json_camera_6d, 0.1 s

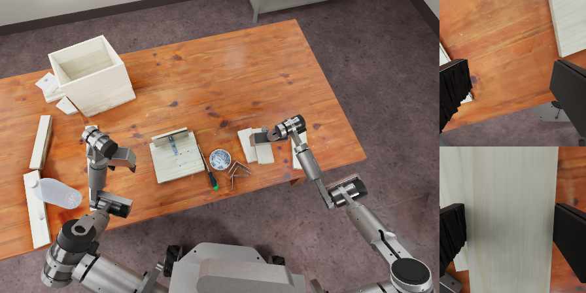R 192 -20 1212, -5 12 99, 99 -12 7, 69. L -379 82 1059, -1 39 92, 100 9 -2, 72. Camera 1172, 1 -38 -92
{"right": {"position": [0.192, -0.020, 1.212], "rotation": [-0.127, -0.986, 0.109, 0.991, -0.120, 0.066], "gripper": 0.069}, "left": {"position": [-0.379, 0.082, 1.059], "rotation": [0.089, -0.916, 0.391, 0.996, 0.087, -0.023], "gripper": 0.072}}

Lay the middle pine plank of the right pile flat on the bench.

{"right": {"position": [0.242, -0.002, 1.215], "rotation": [-0.016, -0.993, 0.121, 1.000, -0.013, 0.023], "gripper": 0.028}, "left": {"position": [-0.379, 0.082, 1.059], "rotation": [0.089, -0.916, 0.391, 0.996, 0.087, -0.023], "gripper": 0.072}}
